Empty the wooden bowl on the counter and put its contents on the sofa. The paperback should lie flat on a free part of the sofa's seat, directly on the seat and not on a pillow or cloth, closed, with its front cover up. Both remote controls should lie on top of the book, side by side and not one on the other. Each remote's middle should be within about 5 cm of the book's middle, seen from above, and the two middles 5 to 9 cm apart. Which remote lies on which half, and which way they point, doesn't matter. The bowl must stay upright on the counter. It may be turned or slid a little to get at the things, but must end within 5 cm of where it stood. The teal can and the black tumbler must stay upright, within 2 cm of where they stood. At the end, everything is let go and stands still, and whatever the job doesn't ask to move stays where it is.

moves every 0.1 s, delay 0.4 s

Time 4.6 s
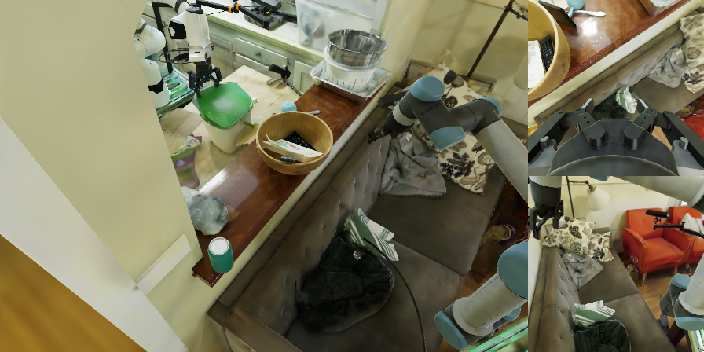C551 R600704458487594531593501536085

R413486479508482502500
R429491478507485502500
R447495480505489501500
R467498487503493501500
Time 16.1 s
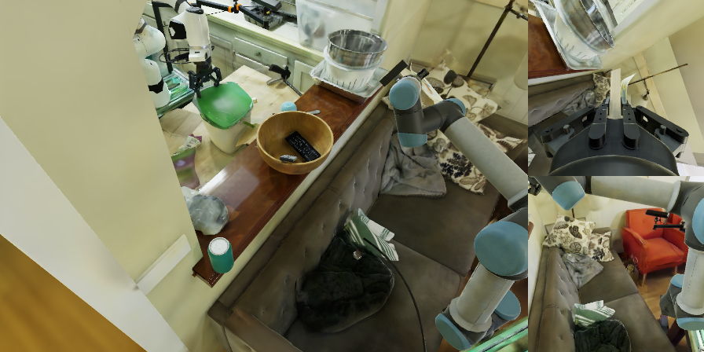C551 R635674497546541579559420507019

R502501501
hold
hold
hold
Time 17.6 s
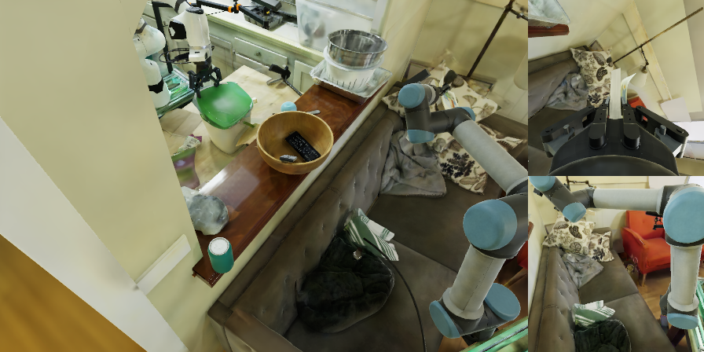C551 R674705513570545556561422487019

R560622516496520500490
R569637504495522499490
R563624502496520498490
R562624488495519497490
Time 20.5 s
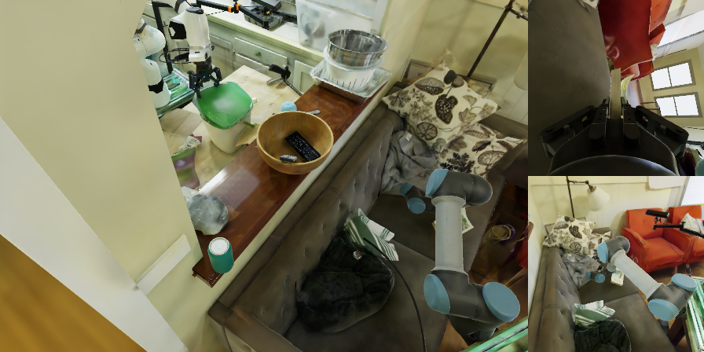C551 R756882489586536464520411459019

R500515500
R500515501
R500512501
R500510501
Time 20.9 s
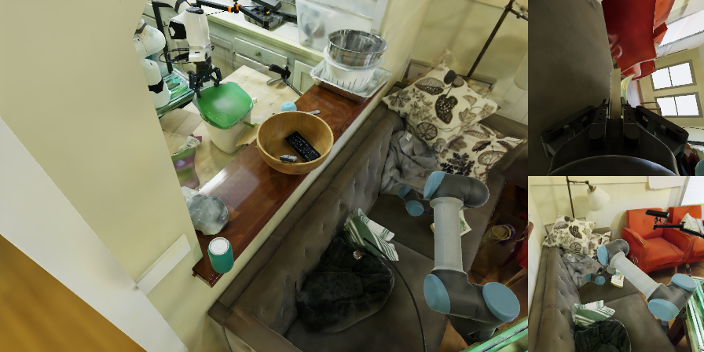C551 R756887488586536464520411459019

R500506500500500500514
R500504501
R500502501500500500517
R500501501500500500511
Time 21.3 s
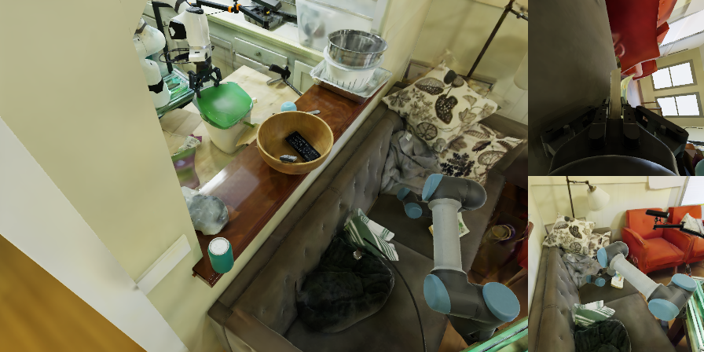C551 R756892488586536464520411459019

hold
hold
hold
hold
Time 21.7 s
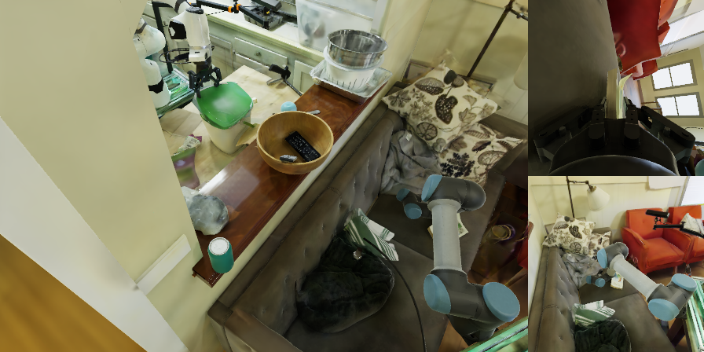C551 R756894489586536464520411459034

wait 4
R499500501500500500514
R497499502500500500514
R493499506500500500515
R489500509
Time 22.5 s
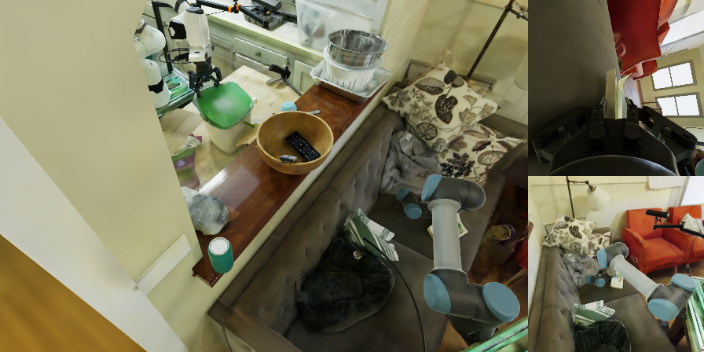C551 R756894489586536464520411459036

R490500510
R489500509
R488500509
R486500511
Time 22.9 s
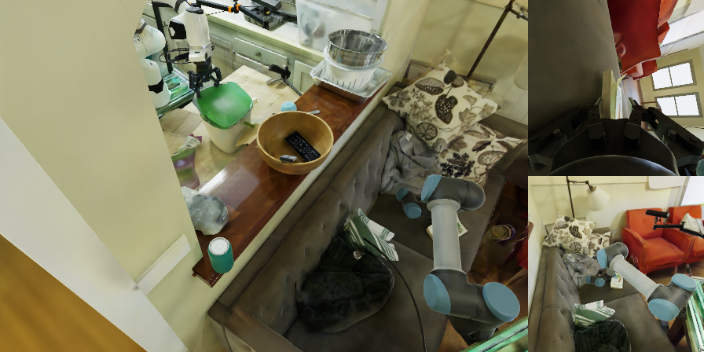C551 R755894490586536464520411459051

R491501507
R491499507
R489498507
R486497510
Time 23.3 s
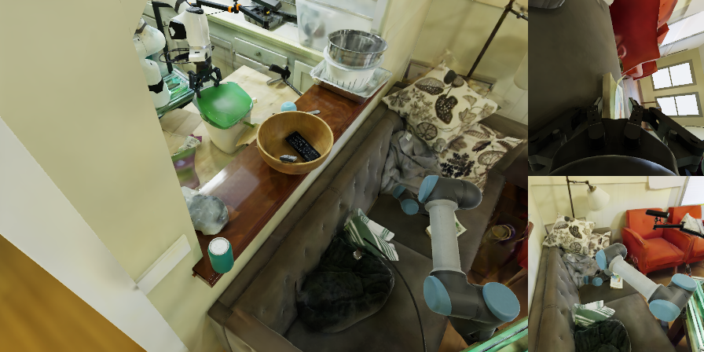C551 R752893493586536464520411459052

R489498508
R492493506500500500505
R494489504500500500505
R494485504500500500505
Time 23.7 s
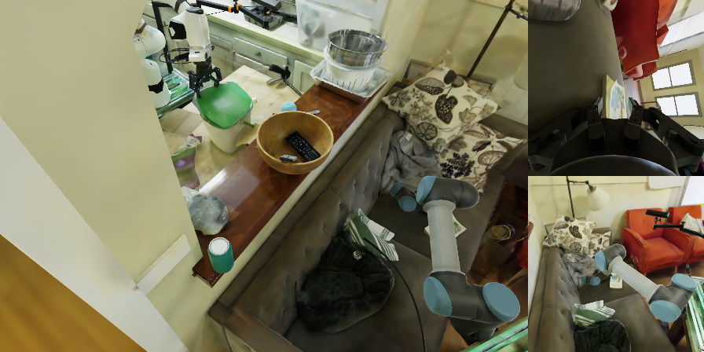C551 R748893496586535464520411459052

R494485504
R496483503500500500509
R497482502500500500509
R499480501500500500508
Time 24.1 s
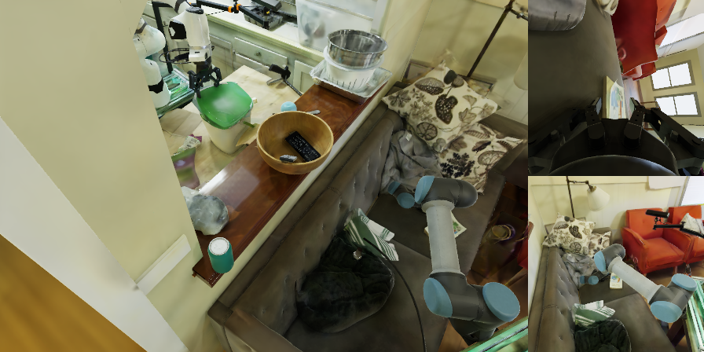C551 R746890498586535464520411460057

R499480501
R499480501
R499486502
R499492501
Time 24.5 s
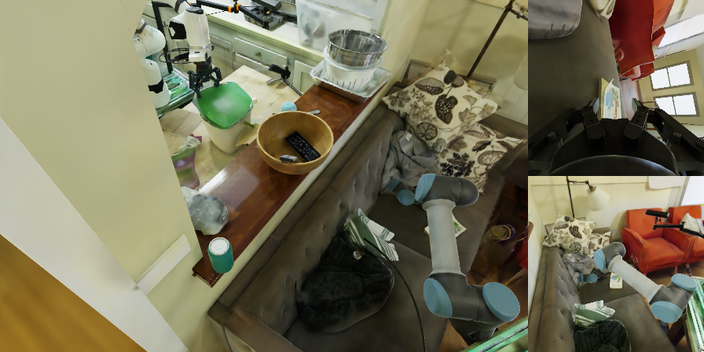C551 R745885499586535464519410460066

R499496501
R499497501
R499497502
R499497501
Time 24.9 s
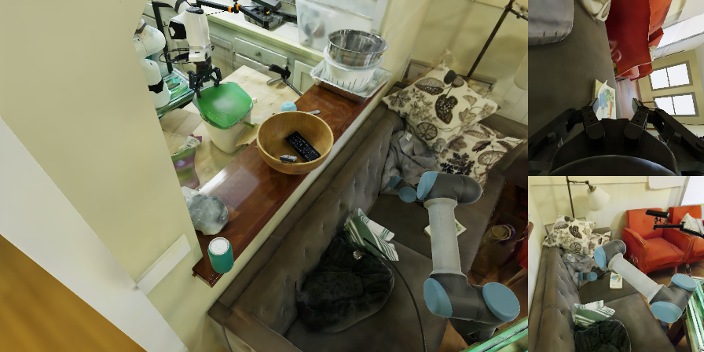C551 R745880499586535464519410460066

R499497501
hold
hold
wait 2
R500495503502500501500
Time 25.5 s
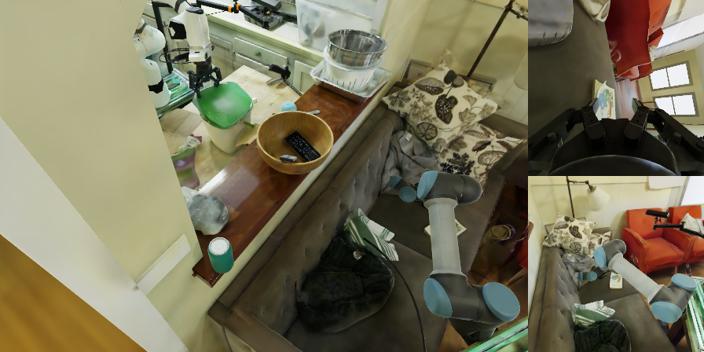C551 R745879499586535464519411460066

R498481511505500501500
R494460522509501503500
R490437533514502504500
R486415540518503506500
R482396544522502507500
R476377544525502509500
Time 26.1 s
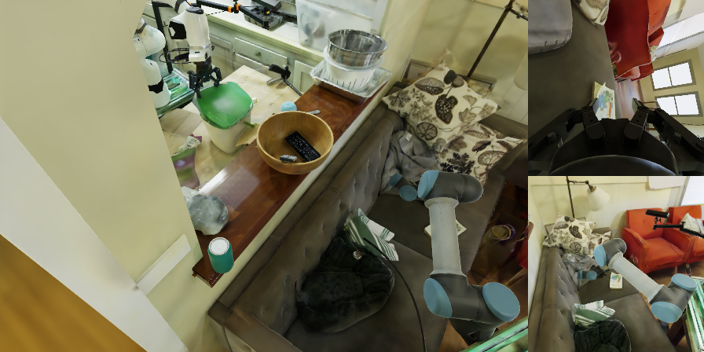C551 R744875502586537465520412456066

R471361541529501510500
R466348533530500511500
R477399519520499507500
R473395511520498508500
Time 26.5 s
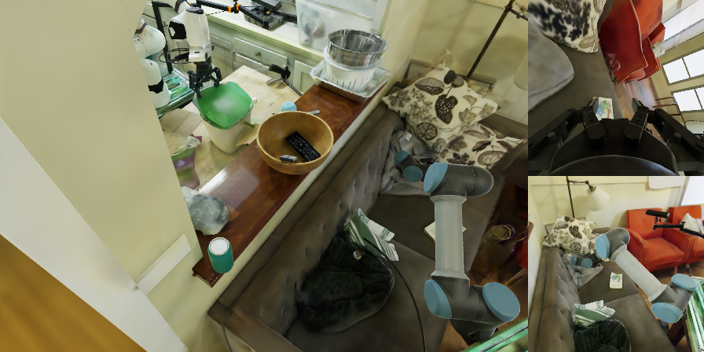C551 R739844516582551473525427437066

R468380504523497510500
R472392502520498509500
R470391494521497509500
R466382485523495509500
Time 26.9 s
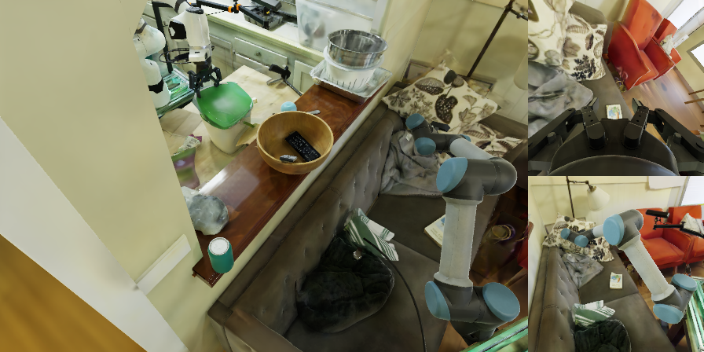C551 R729799527575566492532453417066

R470394485520495508500
R470399478519495508500
R467396469520494509500
R471406471518495507500
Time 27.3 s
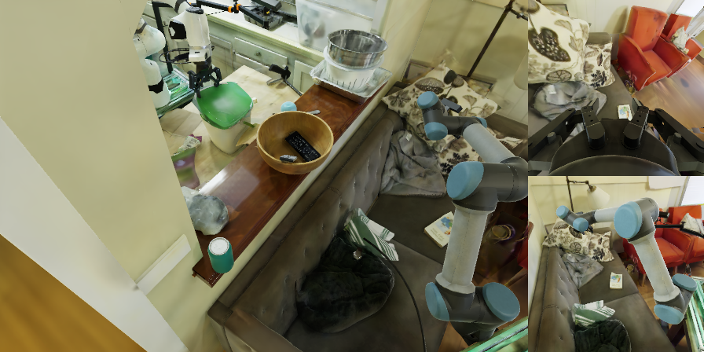C551 R718759527567573513539480410066

R473415467516494506500
R473418462516494506500
R466396448521492508500
R472416452517493507500
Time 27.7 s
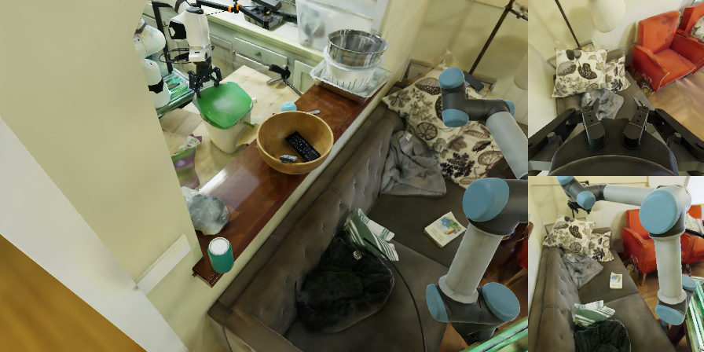C551 R707723520558574534545506411066

R479440462512495505500
R487465476507497503500
R495486490503499501500
R499498499
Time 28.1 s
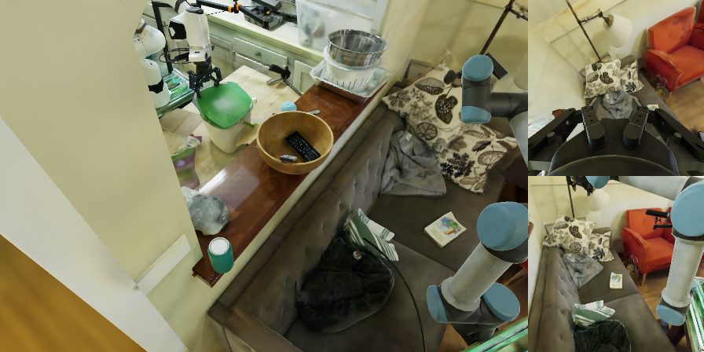C551 R696686503547567557551532420066

R500502501
R500503501
R501503501
R501502501
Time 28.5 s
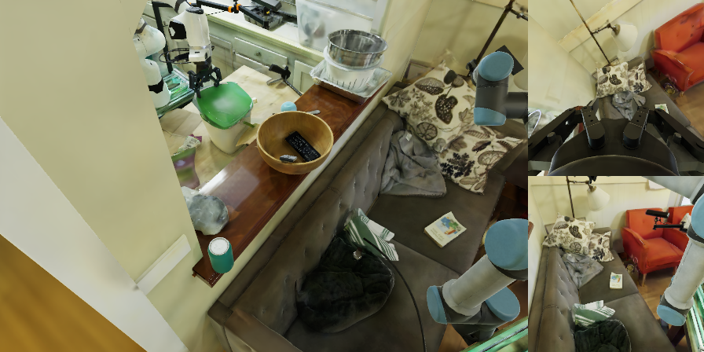C551 R691673495543563565552541425066

R501502501
R501502501
R501501501
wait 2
R493501502499498500500
R473502507498495499500
R442504511496490498500
R409506513495485497500
R381509509494480497500
R356512500493476496500
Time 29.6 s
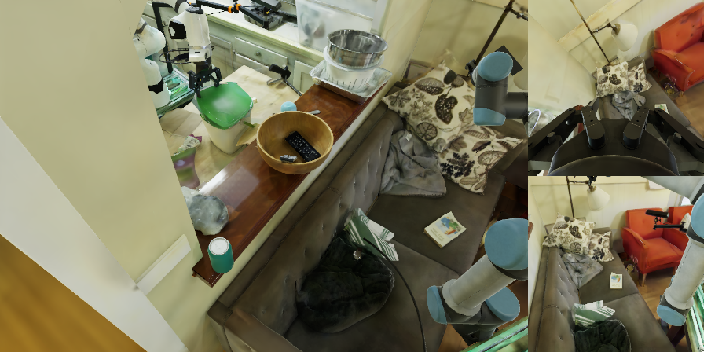C551 R690674496542564565553540426066

R338515486492474494500
R390510486495483495500
R385512473495482494500
R371515456495479494500
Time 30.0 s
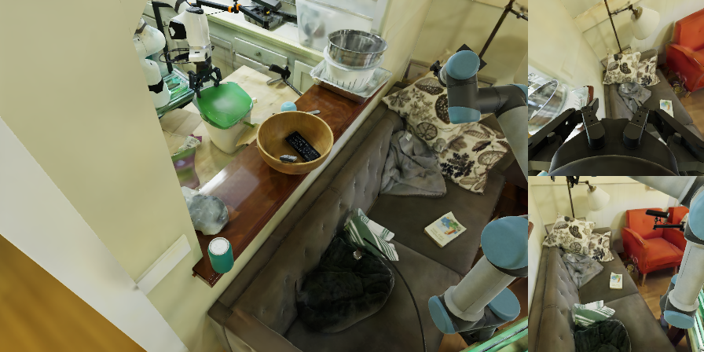C551 R657676499531567568568534435066

R383514459496481495500
R389515448497481494500
R386517433497480493500
R397514438497482494500
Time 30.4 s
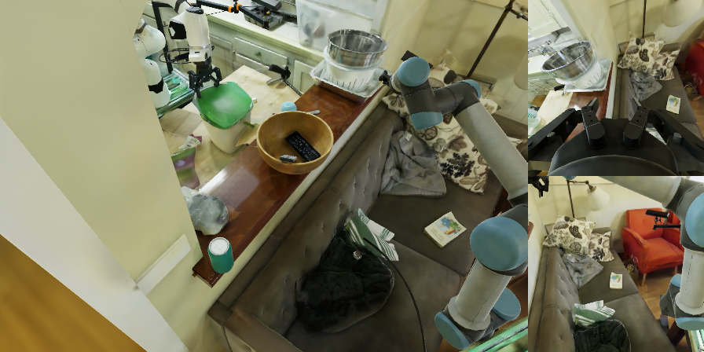C551 R612681493519570569584524452066

R411515434498484494500
R417515428499484494500
R399519407499480493500
R426515424499485495500
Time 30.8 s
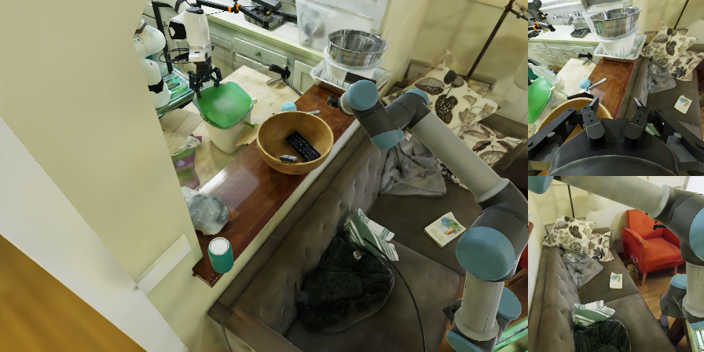C551 R568687472507572569596515475066

R456510451499490496500
R480504477500496498500
R495501493
R499500498
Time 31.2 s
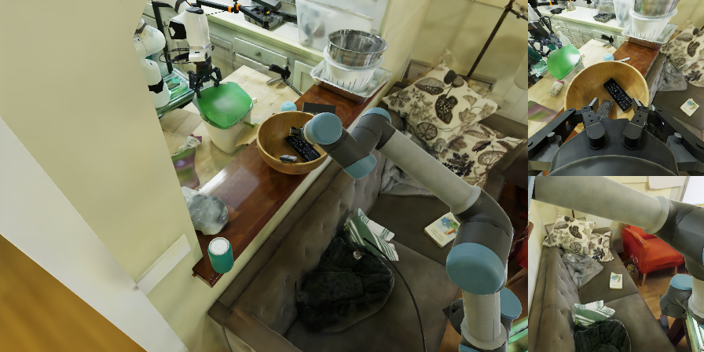C551 R537692446498573568600508494066

hold
hold
R499499498
hold
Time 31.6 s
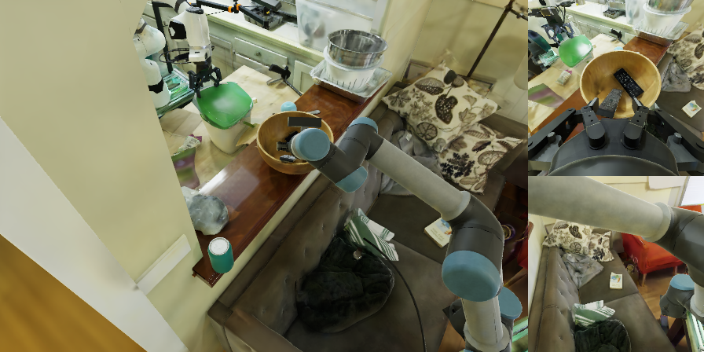C551 R529694438496574568600505500066

hold
hold
hold
R498504503497501500500
R496510505494503501500
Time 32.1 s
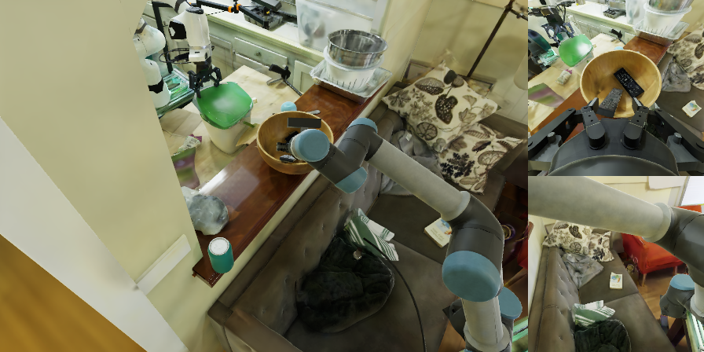C551 R529694437496574568600505500066

R495515507492504501500
R497512505495503501500
R497511506495503500500
R496513507494504500500
R494516509492505500500
R496513506495503500500
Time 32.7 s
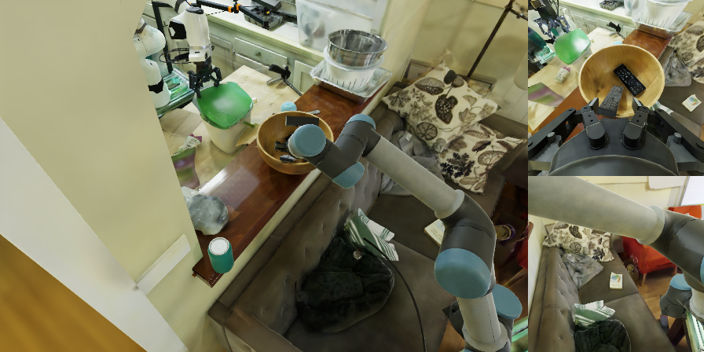C551 R528697438497578563600506497066

R496512506495503501500
R497514507494503501500
R495516509492504501500
R497513506494503500500
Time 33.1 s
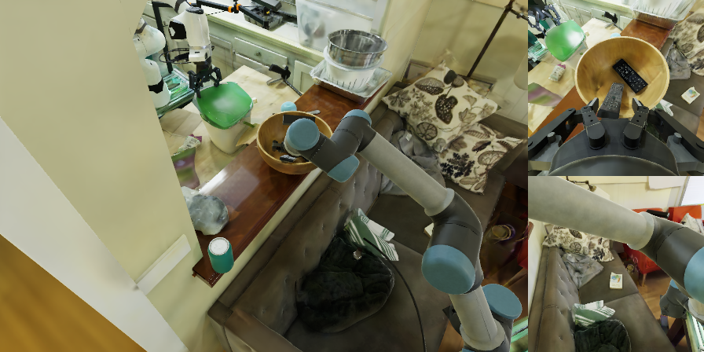C551 R526701440500582557599506492066

R498512506495502500500
R499515506494502500500
R498518508492502501500
R499519507492502501500
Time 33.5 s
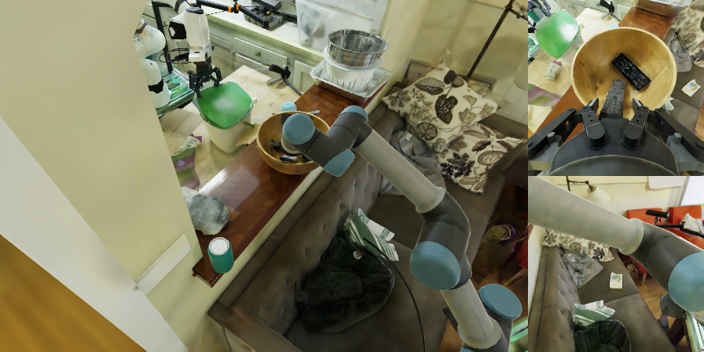C551 R525705442501586551599506488066

R500519507492501501500
R501519506493500501500
R501516505493500501500
R501512504495500501500
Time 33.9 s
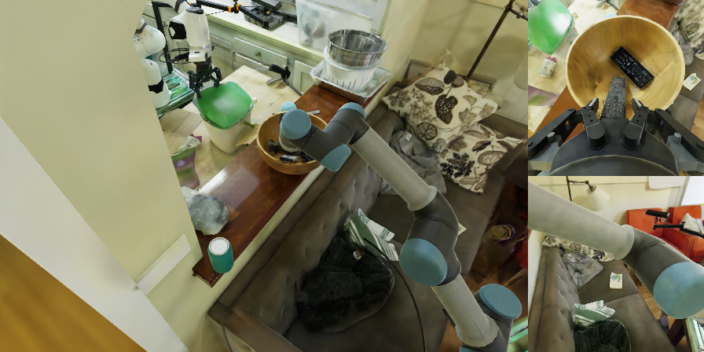C551 R524709443501589545599506485066

R501506503497500500500
R501506503
R501503502499500500460
R501503502500500500460
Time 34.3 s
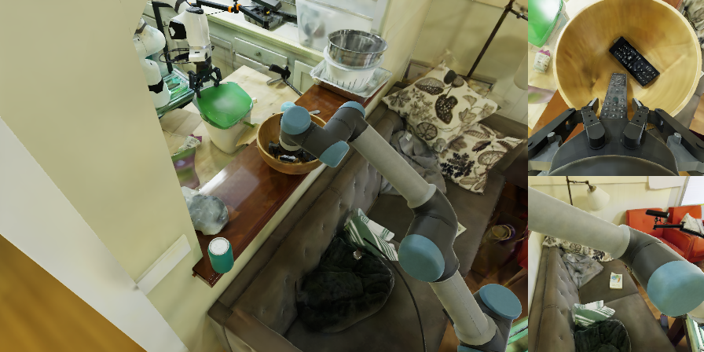C551 R525715444500593537599506484066

R501500502500500500460
R501499502500500500460
R501499501500500500460
R501501501500500500460
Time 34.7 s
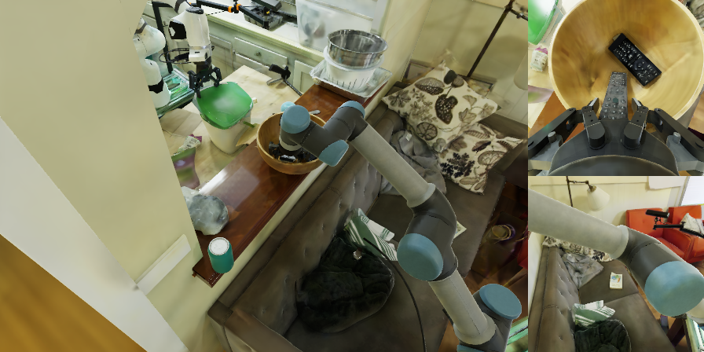C551 R524716445500594535599506484057

R501501501500500500460
hold
hold
hold
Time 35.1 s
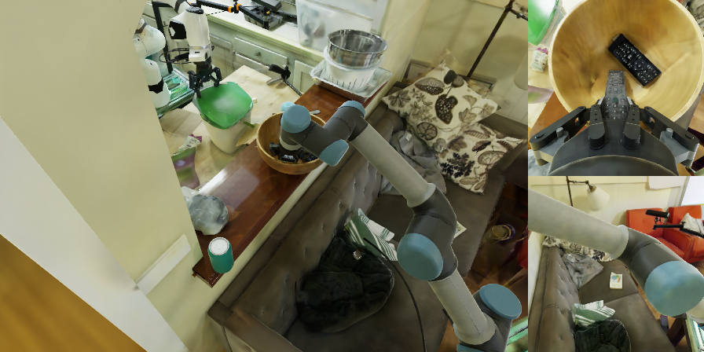C551 R525716445500594535599506485040

hold
R499494499503500500490
R499488498506499499490
R499483497509498499490
R500482496510498499490
R501480495510498499490
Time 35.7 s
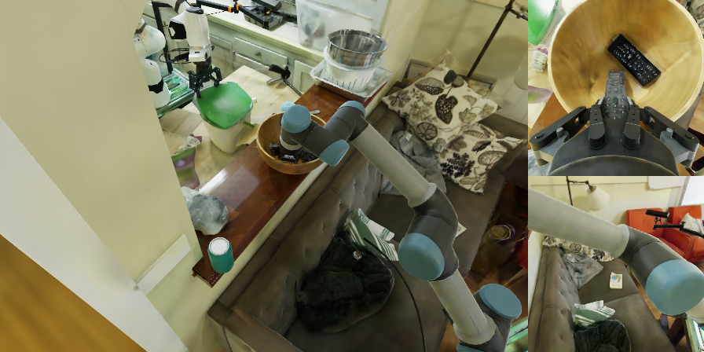C551 R525716445500593536599506485040

R501482495509498499490
R502482496510497499490
R504482496511497500490
R504484496509498500490
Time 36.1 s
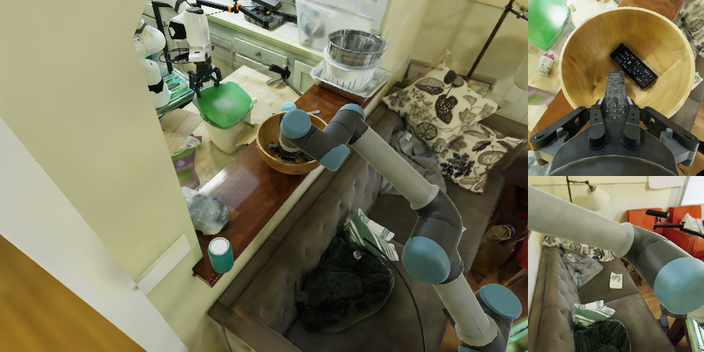C551 R525712445501589545599506487040

R505484496509498500490
R505483496511497500490
R505485496509497500490
R505484496509498500490
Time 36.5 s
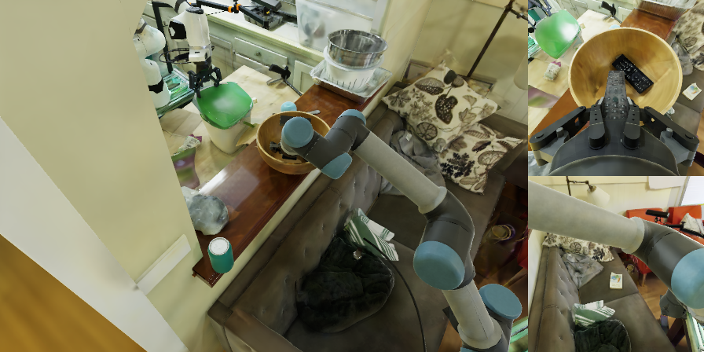C551 R525707444500583555599506491040

R505484496510498500490
R504486496509498500490
R505485496509498500490
R505484497510497499490
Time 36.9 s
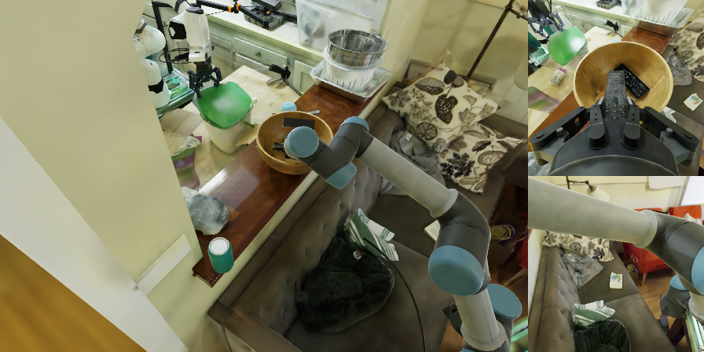C551 R527702443499577564600506494040

R505486497510498499490
R505485496510498499490
R505484496510498500490
R505486496509497500490
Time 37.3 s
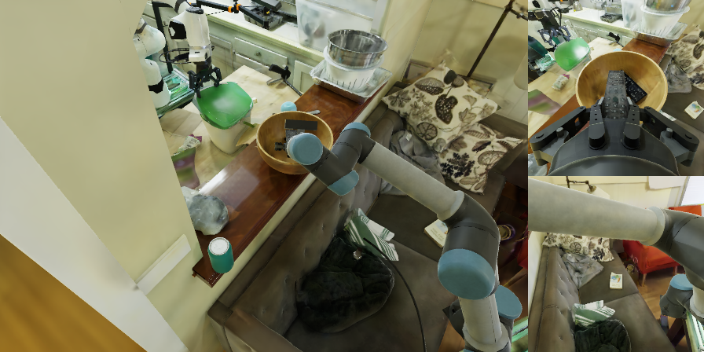C551 R528698443498570572600506497040

R502491497504498500490
R501496497
R500497497
R500498498
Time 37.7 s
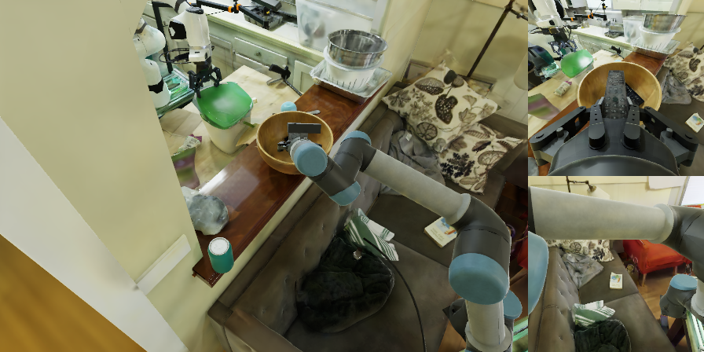C551 R530694442497560580600505500040

R500497498
R500498499
R500498499
hold
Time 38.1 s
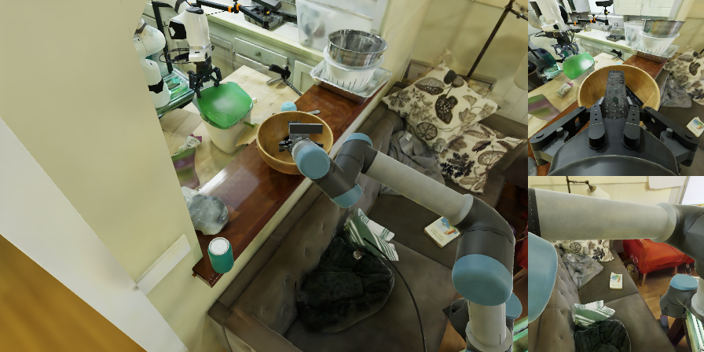C551 R530693442496559581600504502040

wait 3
R508497509500503502490
R531490532500509504490
R566481565501518507490
R604472592501527510490
R578481567501521508490
R598477570501525510490
R626473574503530511490
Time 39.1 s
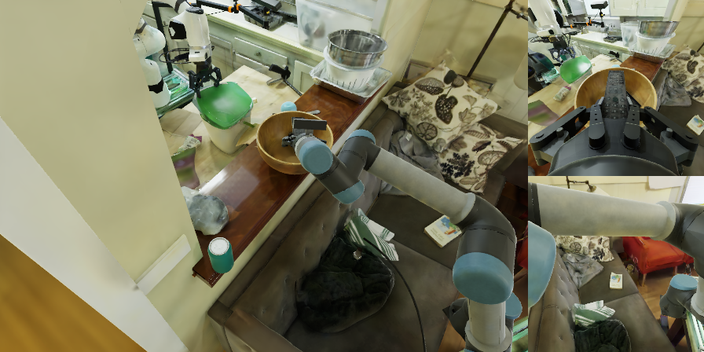C551 R536690448499558581600508495040

R614476566503527510490
R623476554504528510490
R640474545505531511490
R627477540504528510490
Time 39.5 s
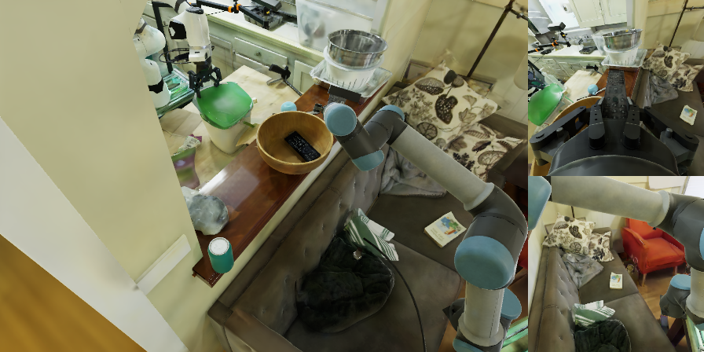C551 R569681474517558580592519467040

R621479524505527509490
R621480513506527508490
R608483511506524507490
R588487501505520506490
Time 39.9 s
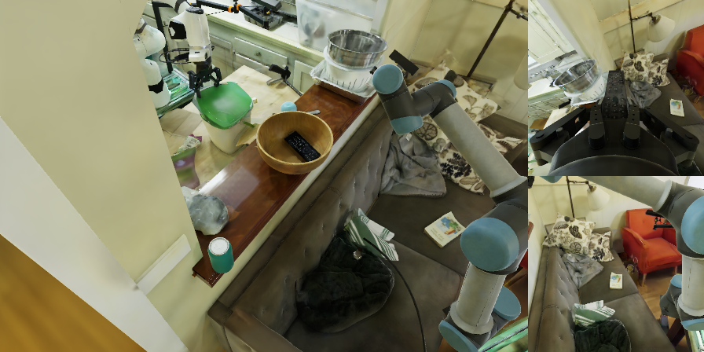C551 R618671495538557573569534437040

R572490497504516505490
R574489496504516505490
R534496498502507502490
R509501501
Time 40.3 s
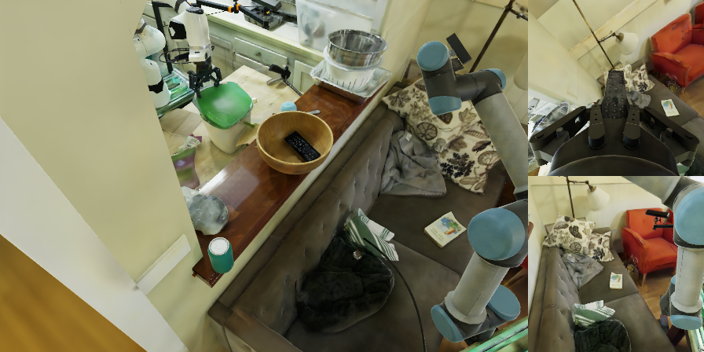C551 R657663499553556563545545422040

R501503501
R501503501
R501503501
R500503502
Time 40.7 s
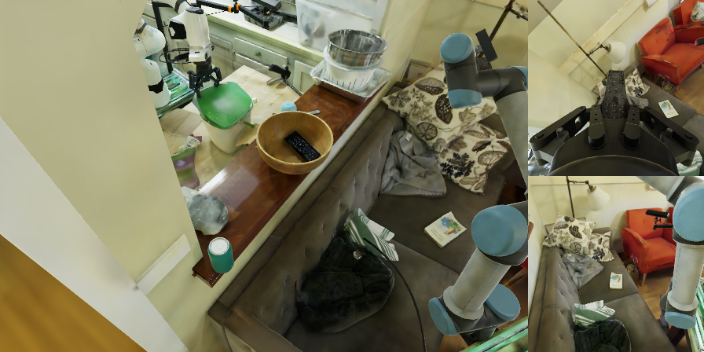C551 R676660498560556557531550419040

R500502501
R500502501
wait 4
R502508506499502500490
R508529520497505501490
R518560540494510503490
R531594557491516504490
R544627567488521505490
R532591545492515503490
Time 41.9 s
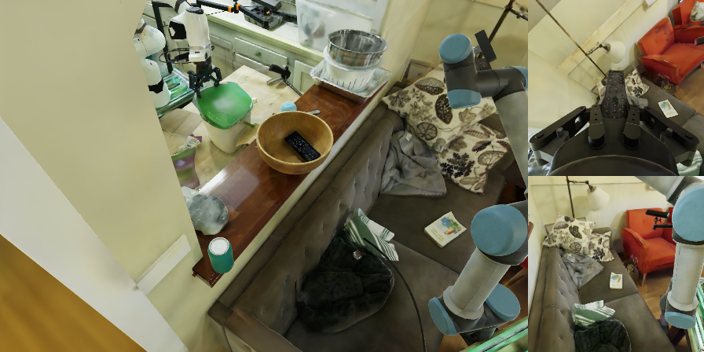C551 R676662499560557556529549418040

R541608543491518504490
R554635540489523504490
R549621535490520503490
R555633523489522502490
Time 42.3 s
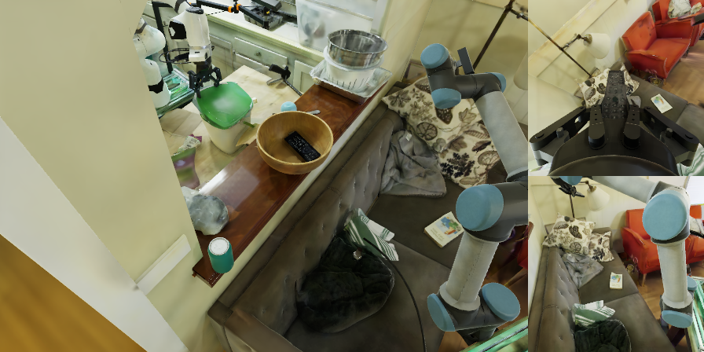C551 R687695518566565537510541409040

R564654510488525501490
R558639507489523501490
R558640491489523499490
R562652474487525498490
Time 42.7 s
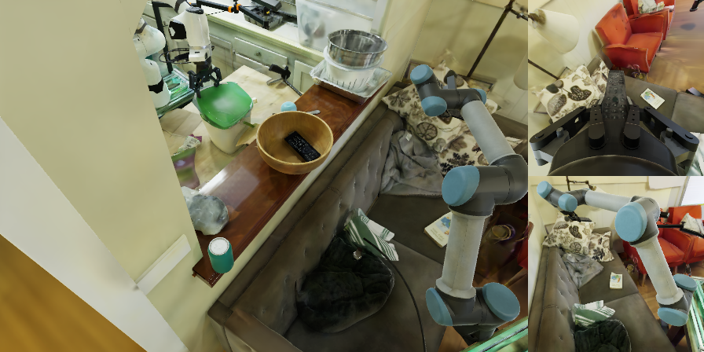C551 R704737531569571512487529405040

R555635475489522498490
R550628462489521497490
R547630448488522496490
R541616453490519496490
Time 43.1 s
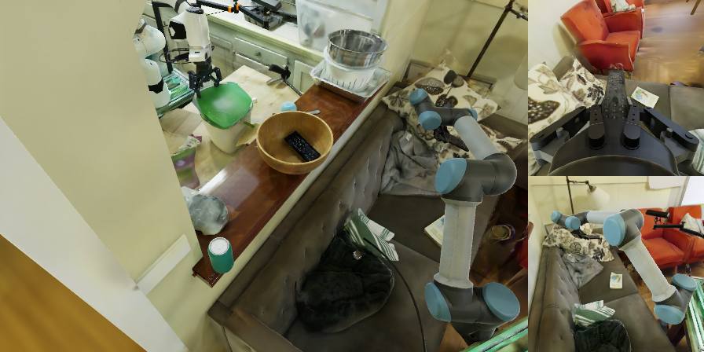C551 R724787531568571482459517410040

R533600448490517496490
R528594443490515496490
R532613427488519495490
R521583440491514496490
